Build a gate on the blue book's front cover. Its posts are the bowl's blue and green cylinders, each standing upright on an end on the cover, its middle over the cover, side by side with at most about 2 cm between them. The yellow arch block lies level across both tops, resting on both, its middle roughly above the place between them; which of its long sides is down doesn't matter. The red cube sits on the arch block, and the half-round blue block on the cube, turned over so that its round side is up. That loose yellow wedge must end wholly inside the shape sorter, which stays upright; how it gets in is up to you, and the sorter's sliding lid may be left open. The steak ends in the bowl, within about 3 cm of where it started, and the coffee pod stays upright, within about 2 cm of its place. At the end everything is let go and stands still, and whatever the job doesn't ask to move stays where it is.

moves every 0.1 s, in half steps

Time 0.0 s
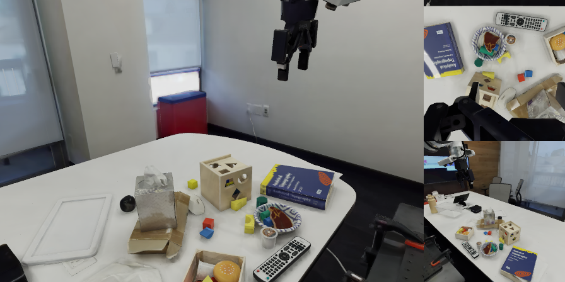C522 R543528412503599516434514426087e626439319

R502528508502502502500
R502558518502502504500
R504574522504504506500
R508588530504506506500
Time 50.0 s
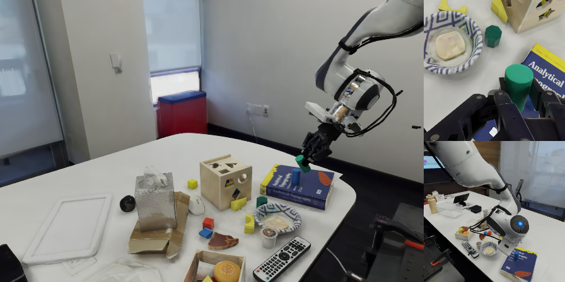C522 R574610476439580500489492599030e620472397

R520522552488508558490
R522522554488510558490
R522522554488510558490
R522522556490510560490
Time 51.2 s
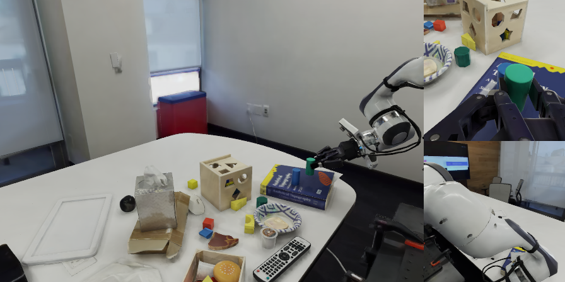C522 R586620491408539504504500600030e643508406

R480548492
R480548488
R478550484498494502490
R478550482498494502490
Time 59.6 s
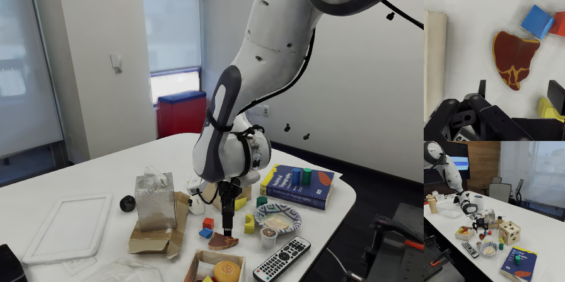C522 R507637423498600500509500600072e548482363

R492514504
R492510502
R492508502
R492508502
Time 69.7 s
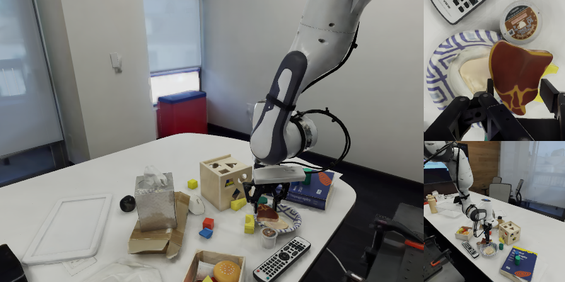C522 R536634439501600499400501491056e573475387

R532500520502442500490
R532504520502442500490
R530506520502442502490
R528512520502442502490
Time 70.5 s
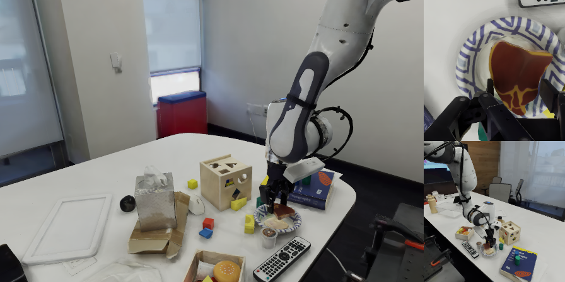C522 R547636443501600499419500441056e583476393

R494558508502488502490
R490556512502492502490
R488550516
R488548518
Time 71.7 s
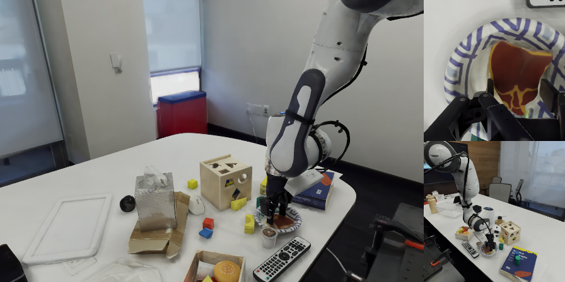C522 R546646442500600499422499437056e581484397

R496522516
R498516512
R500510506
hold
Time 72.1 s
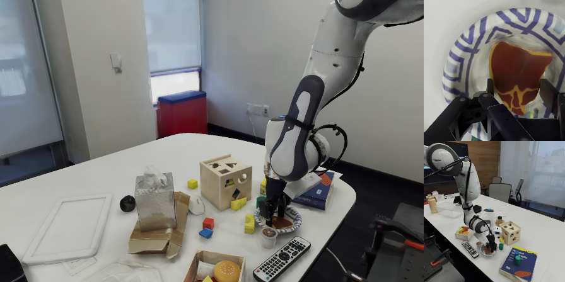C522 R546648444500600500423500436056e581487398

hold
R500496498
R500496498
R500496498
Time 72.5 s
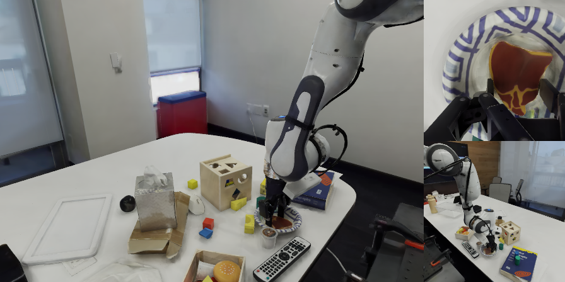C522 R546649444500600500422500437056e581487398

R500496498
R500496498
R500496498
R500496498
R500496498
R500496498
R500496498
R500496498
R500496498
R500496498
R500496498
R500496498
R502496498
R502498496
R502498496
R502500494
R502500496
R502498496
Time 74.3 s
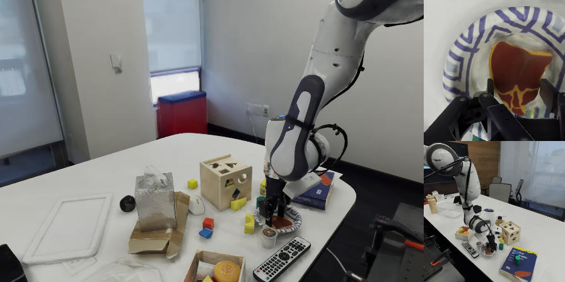C522 R546648444500600500422500437056e581487398

hold
hold
hold
hold
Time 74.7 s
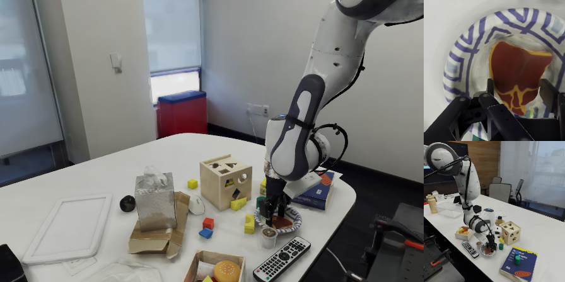C522 R546648444500600500422500437056e581487398

hold
hold
R500502500500500500514
R500502500500500500512
R500502500500500500512
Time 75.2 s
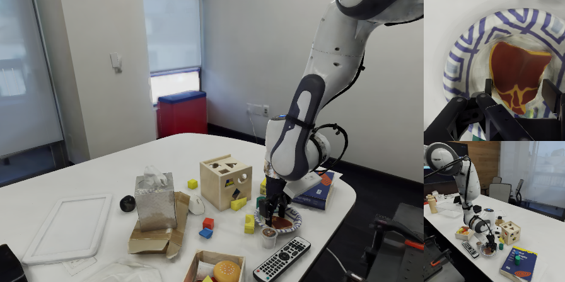C522 R546648444500600500422500437064e581486398

R500502500500500500507
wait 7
R500470500
R500440500
R492424498498492496500
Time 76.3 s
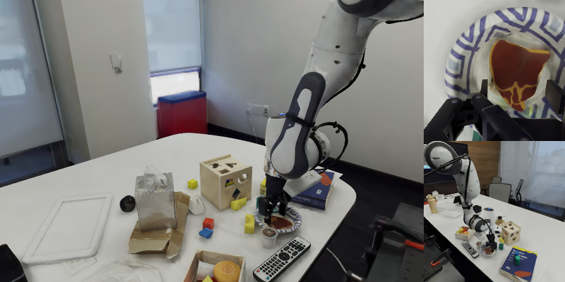C522 R546647444500600500422500437068e581485398

R484416496496486492500
R472432492492472488500
R464452490490462484500
R458470492488454482500
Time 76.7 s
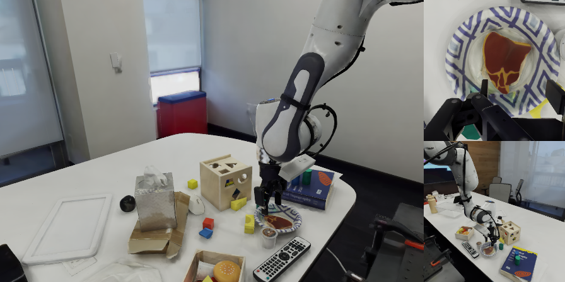C522 R542636442507600496430502428068e581478393

R452482498488452480500
R450488504488450480500
R448490510488450482500
R446494512488450482514
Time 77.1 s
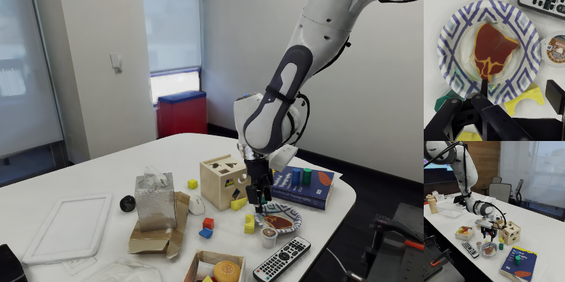C522 R536632440517598493447503415068e577477391

R444500514488452482514
R446506514488452482512
R448512514488456484500
R456516516492464488500
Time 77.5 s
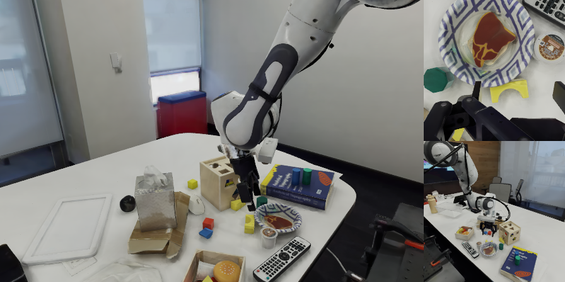C522 R529628439530595492469502405082e572480389

R468528516494476492500
R480536518496484496500
R488540516496488498500
R490540516498492500500
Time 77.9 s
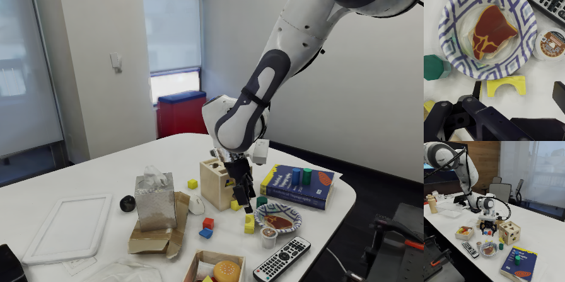C522 R527630439533594493476501403081e570484390

R490540516498492500500
R490538516498492500500
R490532516498492500500
R490528516500494500500
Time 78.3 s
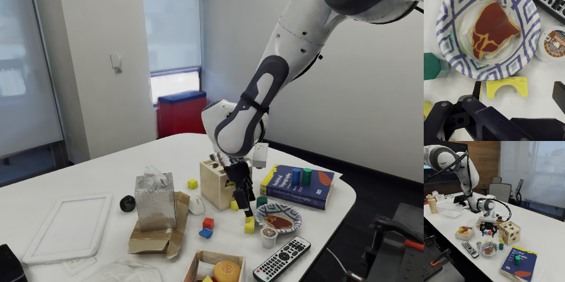C522 R527633439534594492478500403081e569486390

R490522514
R490518514
R490516514
R490516514
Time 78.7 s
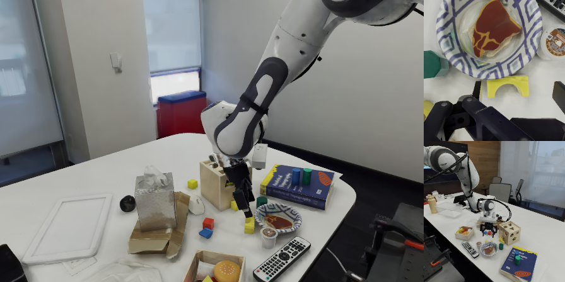C522 R527634440534594493478500402081e568487391

R492516512
R496512508
R498508506
hold
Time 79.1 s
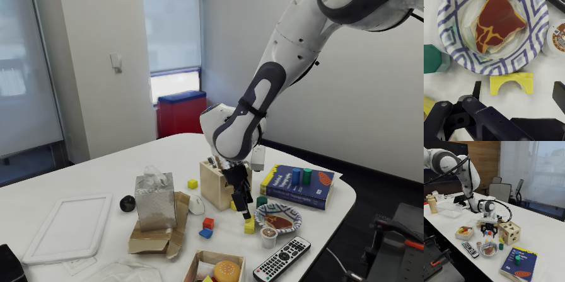C522 R526636441534594493480500402081e568489391

hold
R502496500
R502496498
R502496498
R502496498
R502496498
R502496498
R502496498
R502496498
R502496498
R502496498
R502496498
R502496498
R502496498
R502496498
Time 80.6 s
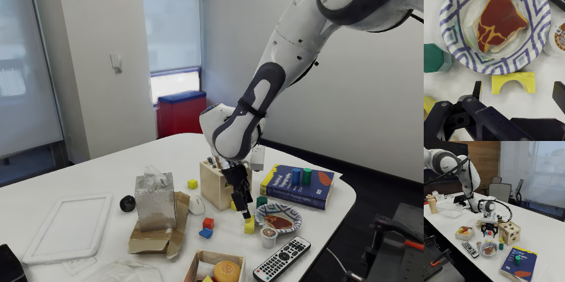C522 R526636441534594494480500402081e568490391

R502496496
R502498496
R502500496
hold
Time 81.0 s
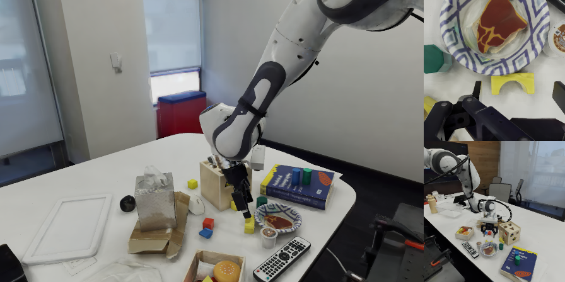C522 R526636441534594493480500402081e568489391

hold
R500510498
R500520500
R502528500
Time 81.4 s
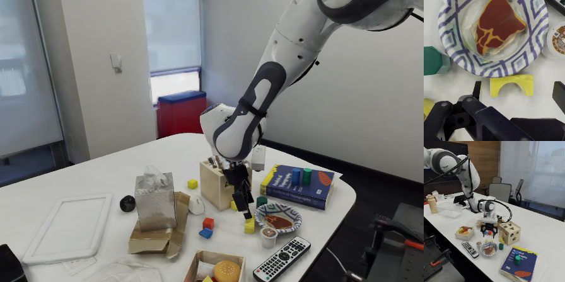C522 R527636441534594493480500402081e568489391

R500536502
R498544502
R494550504
R492554506
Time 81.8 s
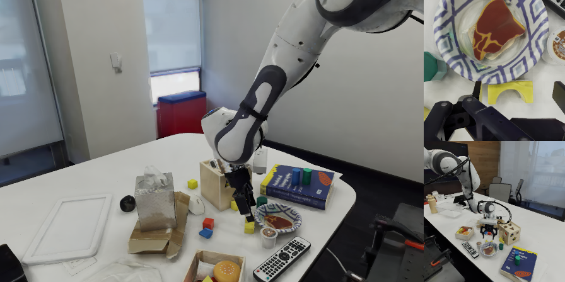C522 R528639439535593492480500402081e567490392

R490552508
R488548510
R486546514
R484544516
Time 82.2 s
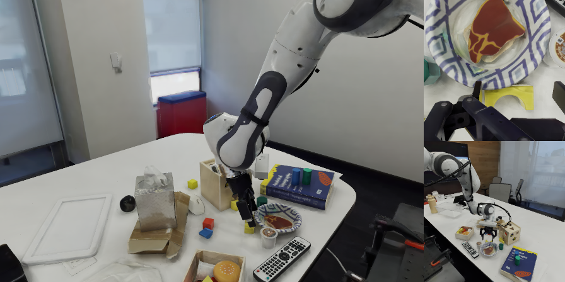C522 R529642438535593492480499402081e567492392

R482544516
R482540516
R482536516
R484532516
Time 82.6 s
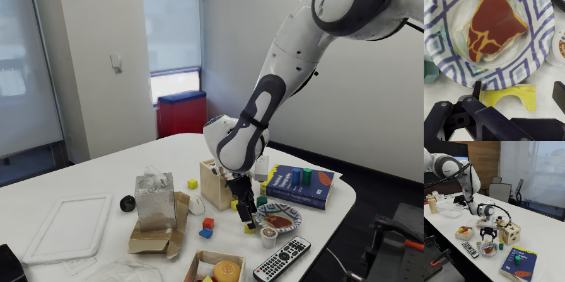C522 R529644439535593492480499402081e567494392

R484530516
R488528514
R492522508
R498518502
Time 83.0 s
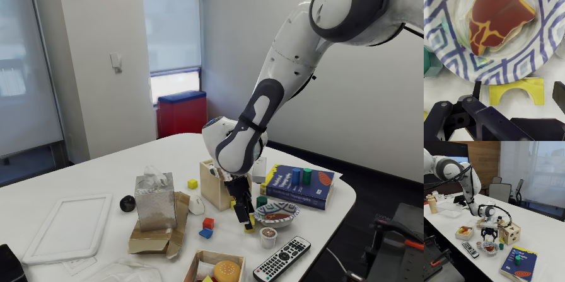C522 R527646441534594494481500402082e566496393

R500514496
R502512494
R500506494
R498496500
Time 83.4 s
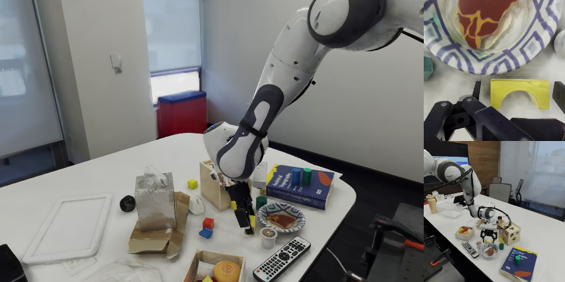C522 R528650440534594493480500402082e566499393

R496486506
R496482508
R498484504
R502486500
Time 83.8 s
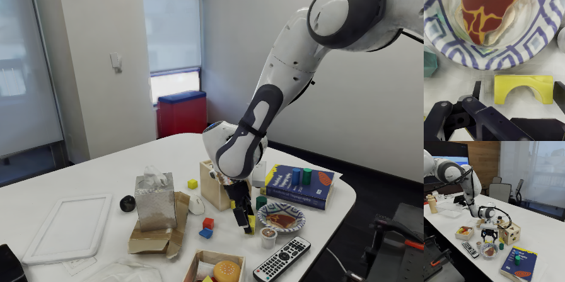C522 R527649441533594494480501402082e566499393

R504488496
R506490494
R506492494
R508494492
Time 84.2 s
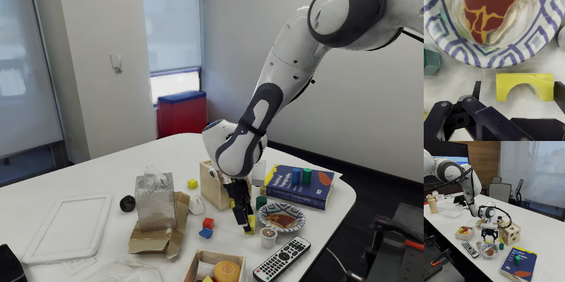C522 R526648442533594494480501402082e566498393

R508496492
R506496492
R504498494
hold
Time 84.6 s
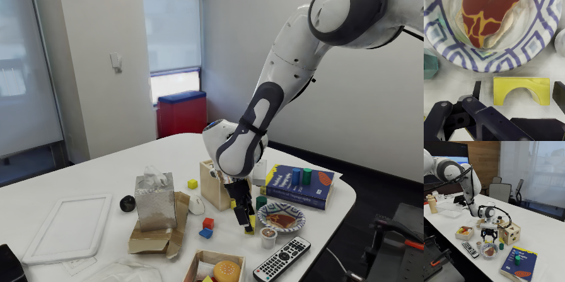C522 R527648441534594493480500402082e566498393

hold
hold
hold
hold
R498500502500498500460
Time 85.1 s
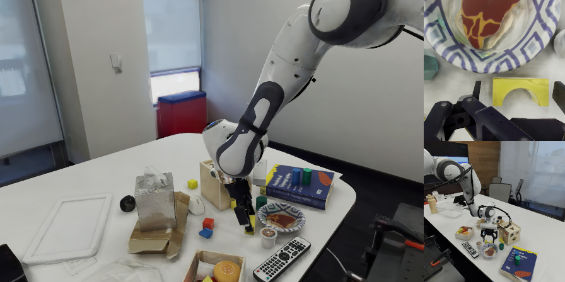C522 R527648440534594493480500402081e566497393

R498500502500498500460
R498500500498498500460
R498500500498500502460
R498500502498500502460
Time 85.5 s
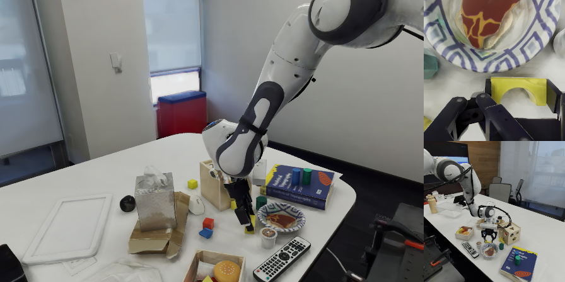C522 R527647440534594494480500402061e566497393

R500502502498500502460
R500502502500500502460
hold
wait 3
R476478498
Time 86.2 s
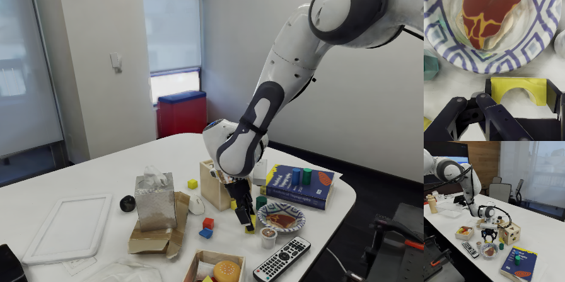C522 R527647441534594493480500402061e566497393

R452454496
R458418502500514500490
R476390508498528498490
R502370516498544498490
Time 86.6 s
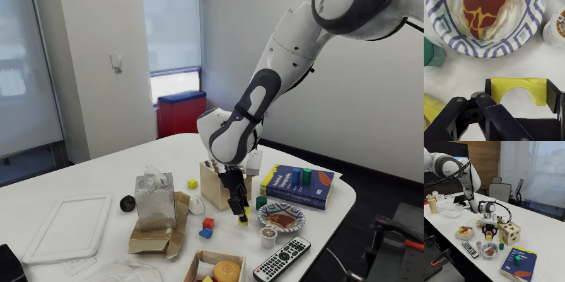C522 R522637442533594492475500403061e567492392

R518360518498554498490
R532364518498558500490
R538372514498560500490
R552396518498562500490
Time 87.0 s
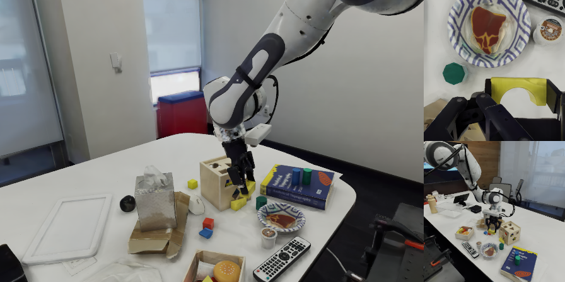C522 R526617448529594484451501413061e573481391

R560416524498562498490
R568448532498558498490
R572472540498554498490
R564490538498546498490
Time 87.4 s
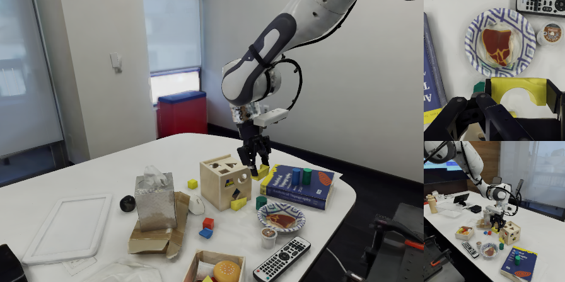C522 R537609455524594477430501429061e580476391

R562498540498544498490
R558500544498544498490
R552498548498542500490
R554500556498542500490
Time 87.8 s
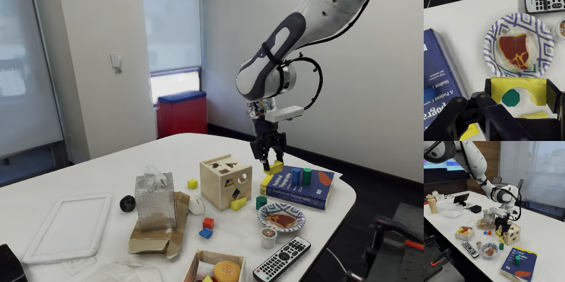C522 R547608461520594473419501441061e584476394

R554502560498544500490
R550506560498542500490
R550512562496544500490
R550514564496544500490
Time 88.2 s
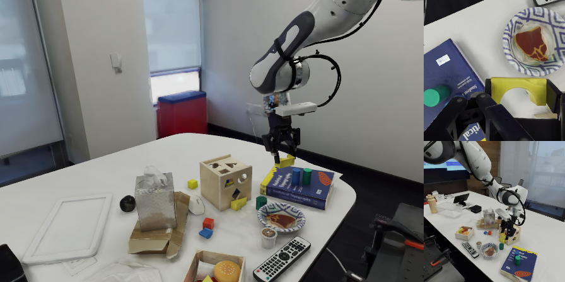C522 R559607470514594470408500460061e590478397

R548516564496542500490
R550516566498542500490
R550516568498544500490
R546516566498542500490
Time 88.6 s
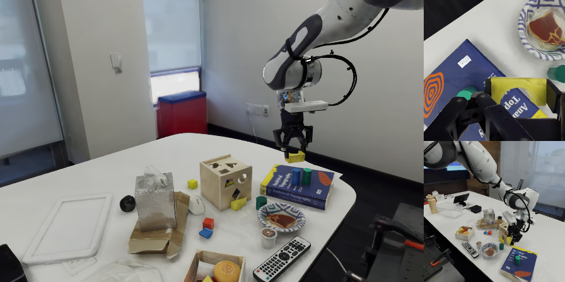C522 R569607477508594468403500475061e594481400

R544522564496540500490
R536528560496536500490
R528532552498534500490
R520534546498528498490
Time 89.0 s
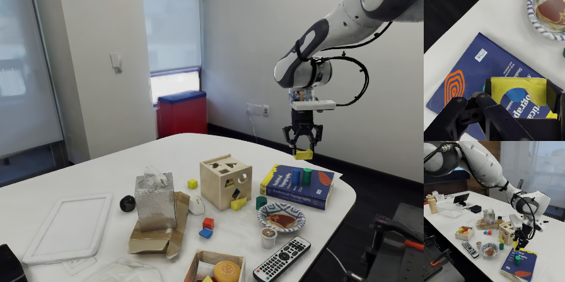C522 R578608485502594467400500492061e598487404

R506528534498522498490
R496530524498514500490
R488532516498510500490
R486534512498508500490
